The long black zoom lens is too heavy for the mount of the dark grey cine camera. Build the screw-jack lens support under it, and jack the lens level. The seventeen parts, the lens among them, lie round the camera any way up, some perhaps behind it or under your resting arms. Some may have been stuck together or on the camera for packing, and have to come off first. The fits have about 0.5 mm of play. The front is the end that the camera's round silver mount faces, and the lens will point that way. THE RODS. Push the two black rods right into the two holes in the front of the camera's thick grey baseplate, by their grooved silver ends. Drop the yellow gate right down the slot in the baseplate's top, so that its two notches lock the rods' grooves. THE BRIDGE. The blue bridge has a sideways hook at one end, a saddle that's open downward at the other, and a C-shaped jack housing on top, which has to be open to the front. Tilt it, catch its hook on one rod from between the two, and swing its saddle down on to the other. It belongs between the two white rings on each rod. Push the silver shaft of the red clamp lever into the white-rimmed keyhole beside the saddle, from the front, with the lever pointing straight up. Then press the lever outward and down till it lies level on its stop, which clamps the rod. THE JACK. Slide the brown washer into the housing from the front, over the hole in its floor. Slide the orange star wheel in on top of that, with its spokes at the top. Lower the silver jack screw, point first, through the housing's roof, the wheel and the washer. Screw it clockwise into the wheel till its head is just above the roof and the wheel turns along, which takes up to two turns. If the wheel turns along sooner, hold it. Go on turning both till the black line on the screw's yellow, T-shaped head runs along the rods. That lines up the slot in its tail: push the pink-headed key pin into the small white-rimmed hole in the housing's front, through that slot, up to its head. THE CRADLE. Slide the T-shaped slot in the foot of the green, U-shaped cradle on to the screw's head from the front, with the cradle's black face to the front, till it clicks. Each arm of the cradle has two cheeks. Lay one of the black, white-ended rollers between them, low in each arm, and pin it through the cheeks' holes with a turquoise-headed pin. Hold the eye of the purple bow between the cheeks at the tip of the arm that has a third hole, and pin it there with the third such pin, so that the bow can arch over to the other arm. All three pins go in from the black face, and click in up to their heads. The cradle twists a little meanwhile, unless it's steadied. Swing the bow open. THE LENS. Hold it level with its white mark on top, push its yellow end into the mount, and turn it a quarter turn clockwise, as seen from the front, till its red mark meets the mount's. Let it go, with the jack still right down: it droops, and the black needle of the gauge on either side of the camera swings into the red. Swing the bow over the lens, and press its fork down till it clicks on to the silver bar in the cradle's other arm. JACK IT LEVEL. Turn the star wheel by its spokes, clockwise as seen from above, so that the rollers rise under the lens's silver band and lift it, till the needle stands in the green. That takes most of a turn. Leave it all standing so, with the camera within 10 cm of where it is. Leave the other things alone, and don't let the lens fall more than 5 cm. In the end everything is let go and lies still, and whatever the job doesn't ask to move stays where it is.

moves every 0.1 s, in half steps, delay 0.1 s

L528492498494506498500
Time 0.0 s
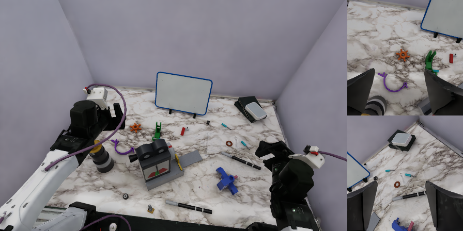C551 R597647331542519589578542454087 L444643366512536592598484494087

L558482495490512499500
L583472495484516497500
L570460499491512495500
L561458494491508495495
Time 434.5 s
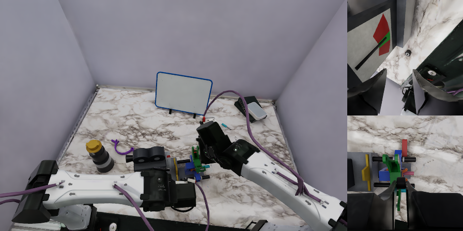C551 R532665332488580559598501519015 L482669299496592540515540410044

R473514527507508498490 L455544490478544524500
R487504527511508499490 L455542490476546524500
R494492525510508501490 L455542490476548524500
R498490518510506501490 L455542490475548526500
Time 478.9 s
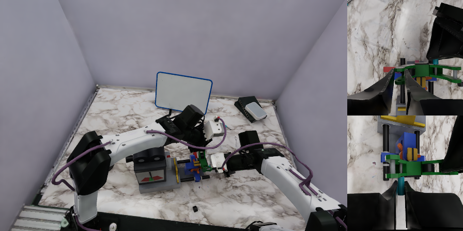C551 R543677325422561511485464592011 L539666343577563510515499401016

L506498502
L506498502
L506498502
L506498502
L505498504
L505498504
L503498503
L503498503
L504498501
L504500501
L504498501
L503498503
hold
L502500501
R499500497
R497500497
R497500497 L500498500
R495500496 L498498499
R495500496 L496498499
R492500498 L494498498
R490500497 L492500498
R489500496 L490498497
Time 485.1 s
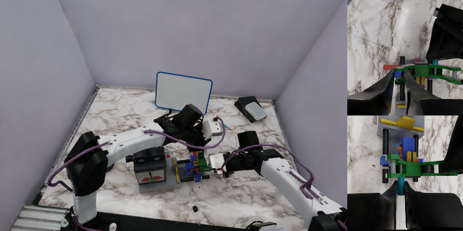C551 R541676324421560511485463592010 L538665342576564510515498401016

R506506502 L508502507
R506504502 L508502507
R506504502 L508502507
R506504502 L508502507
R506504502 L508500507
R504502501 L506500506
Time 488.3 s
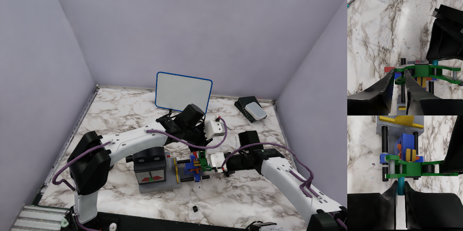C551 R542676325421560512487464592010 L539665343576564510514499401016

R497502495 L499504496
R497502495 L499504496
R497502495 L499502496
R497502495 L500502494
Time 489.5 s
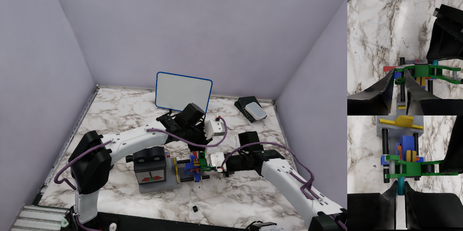C551 R542676324420559513489465593010 L539665342576565508513498401016

hold
R503502499
R503504499 L500502500
R501504498
R501504498 L500504500
R501504498
R501504498 L498504499
R499504497 L498504499
R497504497 L496504499
R497502497 L496504499
R496502499 L494502500
R496500499 L494500500
R496500499 L494502500
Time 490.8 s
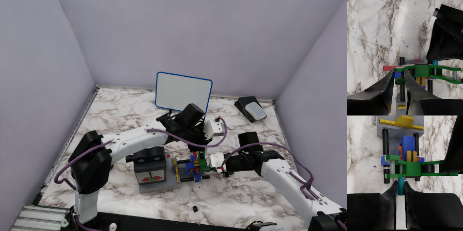C551 R541676324420559512489465593010 L538666342576565508513497401016

L494500500
L494500500
L496500501
L496498501
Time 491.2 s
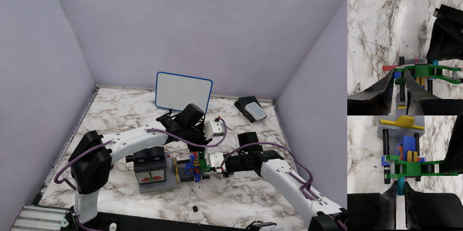C551 R541676324421560512489466593010 L538666342576565507512497401016

L496498501
L496500501
L496498501
L496498501
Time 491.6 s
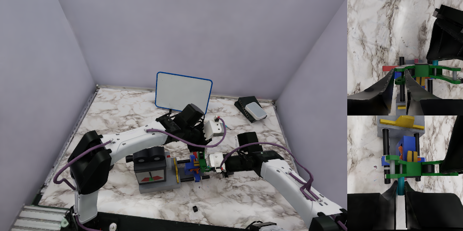C551 R541676324421560513489466593010 L538666342576564508512497401016

L496500501
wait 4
L497500501
L497498501
R498498499 L496498501
R496498499 L494498500
R494498500 L491500501
R492498500 L490500499
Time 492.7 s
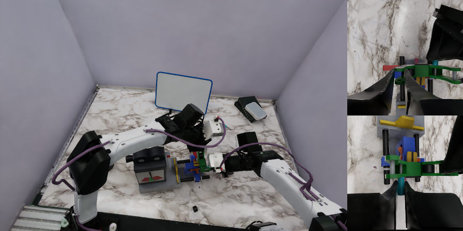C551 R540676324421560512488465593011 L537666342576565508513498401016

R492498498 L492500500
R494500498 L492500498
hold
hold
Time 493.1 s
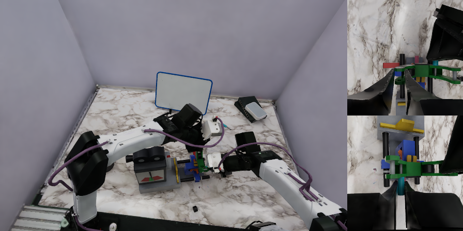C551 R539676324421560512488465593010 L536666342575565509514497401016

hold
hold
hold
R498500499 L496500499
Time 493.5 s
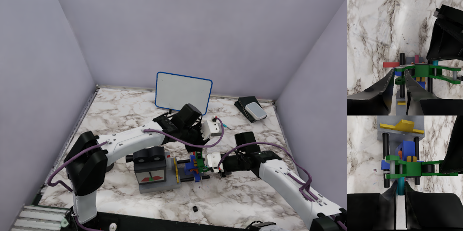C551 R539676324420559512488465593010 L536666342575565509514497401016

R492500498 L492500498
R488500498 L489500496
R486500498 L487500496
R484500499 L485500495
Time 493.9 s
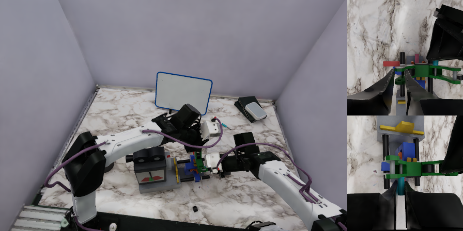C551 R537676324421560512488465593011 L534666342575565509514498401016

R484500499 L485500495
R490500499 L491500495
R496500501 L497500497
hold
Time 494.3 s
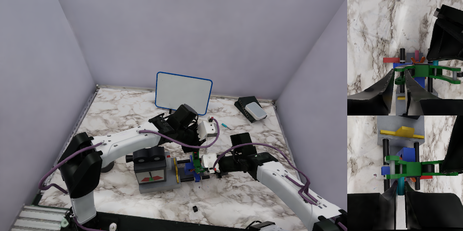C551 R535676323421560512489466593010 L532666342575565509514498401016

hold
hold
hold
hold
R503500503 L497504497496500501490
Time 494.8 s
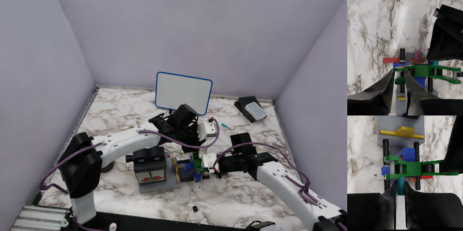C551 R535676323421560512489466593011 L532666341575565509513498401016

R505500504501498498490 L491508495495496503490
R507500504 L489510495494496505490
R509502505 L483512495494492506490
R511502505501496498490 L479516493493490510490
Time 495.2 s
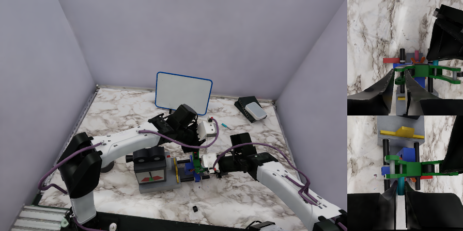C551 R535676323421560512488465593010 L532666341576565509513498401016

R511502505 L477518493493488510490
R511502505499496497490 L471522491489488513490
R513504504497496497490 L468526490489486515490
R515504505495498496490 L468526490489486515490
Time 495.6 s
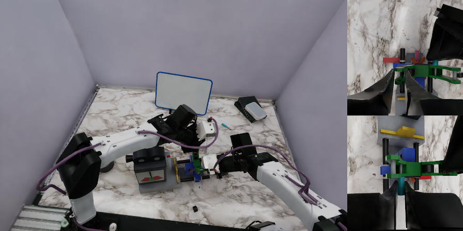C551 R536676324421560512486463592010 L532666342576564510516497401016

R517504507495498496490 L468528490491488516490
R517506507494498494490 L468528488491488516490
R518506508494496494490 L470528489491490516490
R520506508495496494490 L472526489491492516490
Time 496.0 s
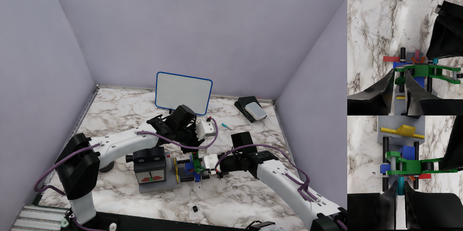C551 R536676324421560510484464592010 L531666342576564512518497402016

R527506508495498496490 L472528489490492518490
R529506507 L472528489490492518490
R525506506495500496490 L474526490491494516490
R525504506495498496490 L476526490491494514490
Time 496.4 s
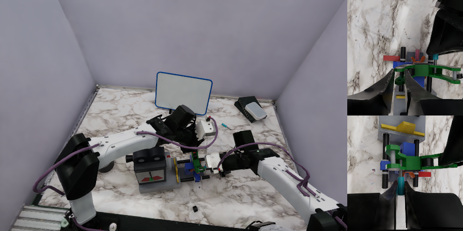C551 R539676325421560509483463592011 L531666342575565513520496402016

R525504506494498498490 L478524491493496515490
R523504505494498498490 L478524489493498515490
R524502503494498500490 L478524489493500515490
R524502503494498500490 L478524491494500513490
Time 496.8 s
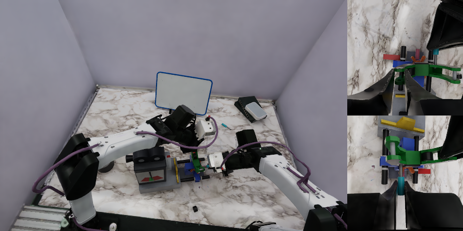C551 R541676325420560509482463591010 L530666342575565514521496402016

R525502501494498500490 L480524490494500513490
R525500501494498500490 L480524490494500513490
R521500498493496502490 L481524488494500513490
R518498495491496503490 L480524490494500513490
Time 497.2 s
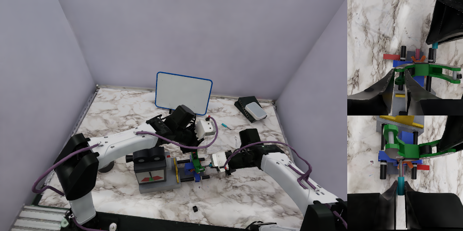C551 R544676327421560510482462591010 L530666342575565514521496402016

R513500493491496503490 L480524490494500513490
R505500489491498503490 L480524490494500513490
R503500490491498503490 L480524490494500513490
R503500490489500503490 L480524490494500513490
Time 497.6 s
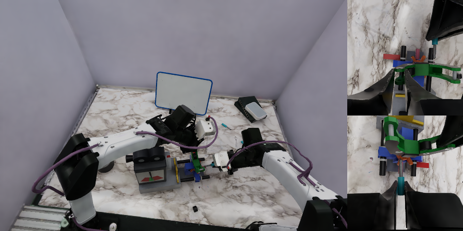C551 R545676327421560509481462591011 L530666342574565514521496402016

R503500490489500503490 L480524490494500513490
R502500492491500503490 L480524490494500513490
R502500494493500502490 L480524490494500513490
R500500494 L480524490494500513490
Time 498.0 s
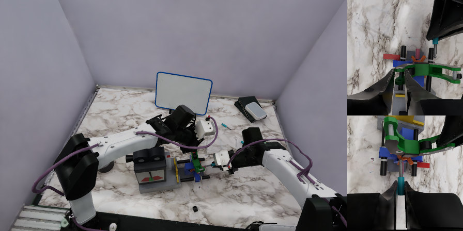C551 R545676326420559507482464592011 L530666342574565514522496402016

L480524490494500513490
L483524488494500513490
L483524488494500513490
L482524490494500513490
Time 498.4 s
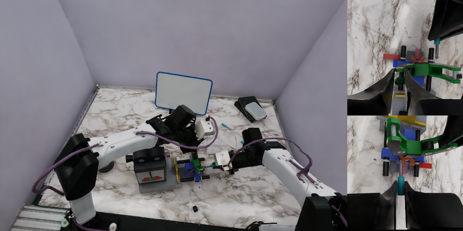C551 R545676326420559506482466592010 L530666342574565514522496402016

L480524490494500513490
L488516492495500509490
L495510494498500508490
L503504499499500504490
L508496500500500500490
L508496500500500500519
L508496500499500502519
L508496500500500500517
L524482512507500492500
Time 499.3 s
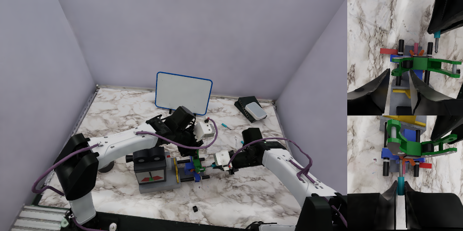C551 R545676326420559506482466592010 L527669339569571510522492403034

L534472519511502487500
L537470522513502485500
L536470524514502483500
L529450522511500485500
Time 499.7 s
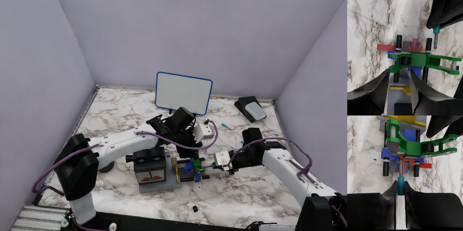C551 R545676326420559506482466592010 L527669339569571510522492403034

L517432520511500485500
L500410515510500488500
L482402505506500494500
L475406499
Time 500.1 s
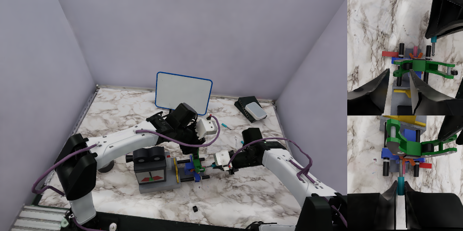C551 R545676326420559506482466592010 L529662341572569512522494403034

R501500511492500498490 L454404507504498495540
R500502519487500496490 L436410518504494495540
R499502523485500495490 L431424520503492497540
R500512519479500493490 L425440527505492497515
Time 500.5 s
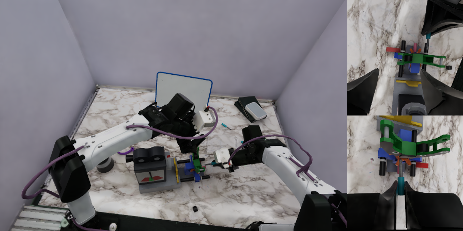C551 R545674330420559506482465592011 L523651343571569516526495404076

R503516509475500492490 L420454527505494497511
R503516511473498492490 L412464533505494497500
R503516505478498491490 L431472525503496497500
R503518503478498491490 L430480516503496497500
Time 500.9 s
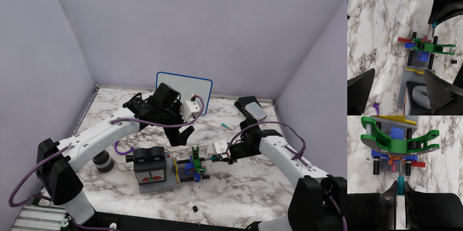C551 R545674334420560502482473595010 L511646350570568522533496406086

R502518501476498490490 L428488509503498499500
R502518507474498490490 L412490512501496498500
R503518503478498489490 L427488513
R503520499476498488490 L426488508503496497500
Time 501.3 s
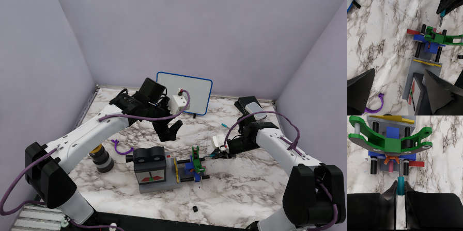C551 R545674336421561497481479596010 L500645354568569526539497408086

R503518499476498488490 L427492500503498497500
R500516506474498488490 L411494502501496498500
R501518503478498489490 L428490503
R499520497476498488490 L429490499503496497500
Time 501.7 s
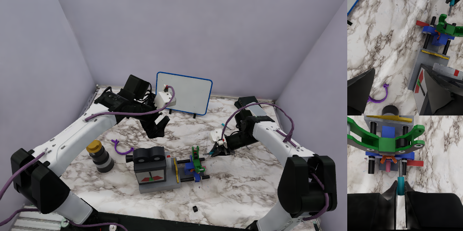C551 R544674339422562493480486597010 L488644357566569531545497411086

R497520495474498488490 L430496491501496496500
R496518501473498487490 L414498488501494498500
R499520497476498488490 L429494492503494497500
R501520490480498490490 L431494487503496497500
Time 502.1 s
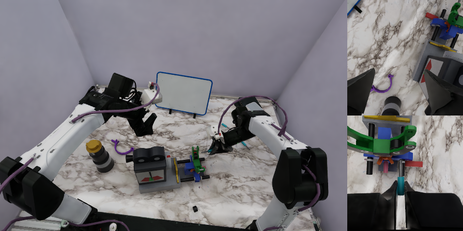C551 R543674342423563489480493598010 L477643358563569536551498414086

R505518483484498491490 L431500480501496496500
R505516485488498492490 L415502477501494496500
R504516487490498493490 L430500482501494496500
R504518489490498493490 L434500475501496496500
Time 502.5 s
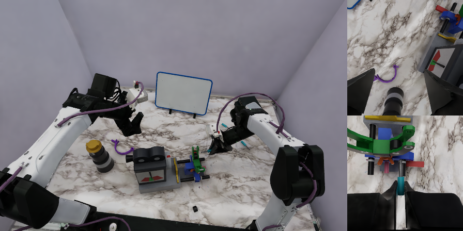C551 R543674341424563487480496598010 L464643357560569541557498418086

R503516490492498493490 L438502470501496496500
R502512492493498496490 L423506463501492496500
R503504497 L438504470501494496500
L442502463504494495500
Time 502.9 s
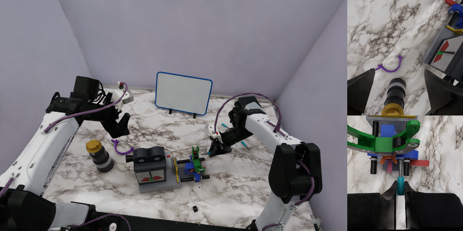C551 R544677339426565483479501598010 L453643355557568546563499423086

L444506459502494494500
L427514452500490494500
L443508461502492494500
L451510455504494495500
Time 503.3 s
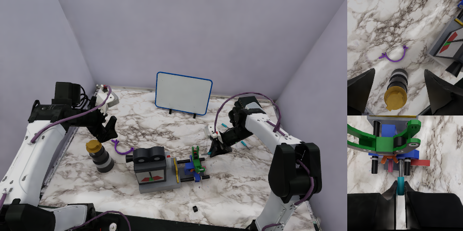C551 R544676339426565483479501598010 L442643350553568552570500429086

L453514450504492495500
L441520442502488492500
L437532440504484493500
L452544445504488493500
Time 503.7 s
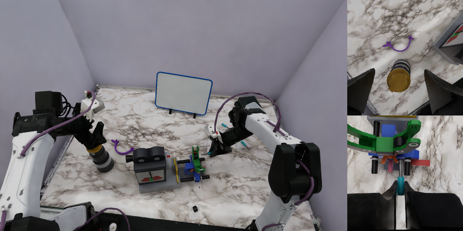C551 R544676339426565483479501598010 L431645344547566558578501437086

L469552451504492493500
L485552468504498493500
L493546481506502494500
L500540494508506494500
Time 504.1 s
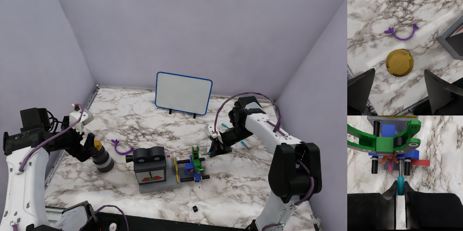C551 R544676339426565483478501598010 L426653337544567560582499443086

L500534500509506497500
L499526504509504497500
L501520504509504497500
L499518504509504497500
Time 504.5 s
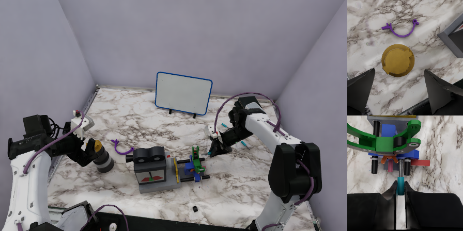C551 R544676339426565483478501598010 L425658337544567560582498443086

L501518503509504497500
L502518501509504497500
L502516501509504497500
L504510501509504497500
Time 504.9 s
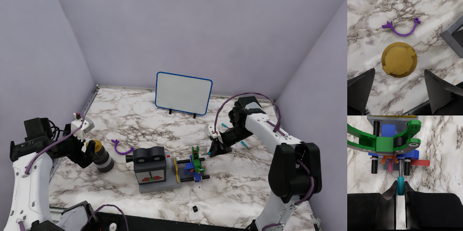C551 R544676339426565483478501598010 L424661336543566561582499443086

L503506503508504496500
L506502502508504496500
L506502502508504496500
L506502502508504496500
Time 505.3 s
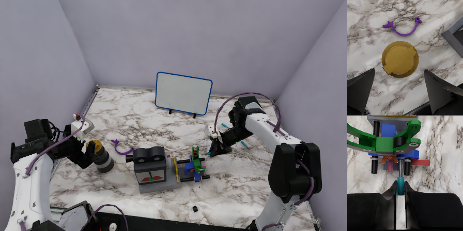C551 R544676339426565483478501598010 L424661336543566562582499443086

L506502502508504496500
L506502500506504495500
L504500501
hold
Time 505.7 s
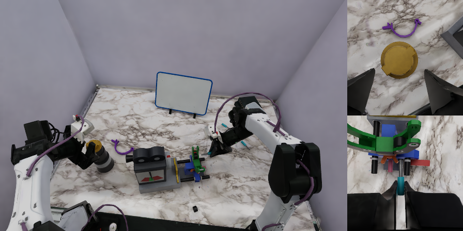C551 R544676339426565483478501598010 L425661337545564563581500442086

hold
hold
hold
hold
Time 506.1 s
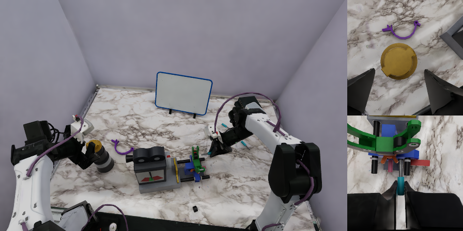C551 R544676339426565483478501598010 L425661337546563563581500441086

R496500499500504500490
R492500498
R491500495500508500490
R490500493500510500490
R487498488500510500490
R485490489502510501490
